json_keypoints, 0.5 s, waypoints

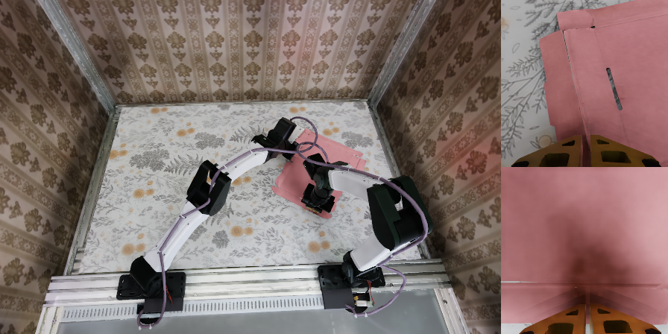R 233 -227 14, 0 1 -100, -53 -85 -1, 0. L 491 -177 39, 52 -51 -69, -70 -71 0, 0. Camera -146 25 935, 52 -3 -86, -5 -100 1
{"right": {"points": [233.7, -228.4, 133.6, 238.6, -218.8, 13.7, 228.0, -235.8, 13.6]}, "left": {"points": [429.3, -115.7, 122.0, 484.1, -183.8, 39.1, 498.2, -169.6, 39.2]}}

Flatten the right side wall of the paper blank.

{"right": {"points": [233.3, -228.4, 130.7, 238.7, -219.0, 10.8, 228.0, -236.0, 10.6]}, "left": {"points": [428.1, -116.0, 95.4, 482.6, -182.9, 11.4, 496.7, -168.6, 11.6]}}
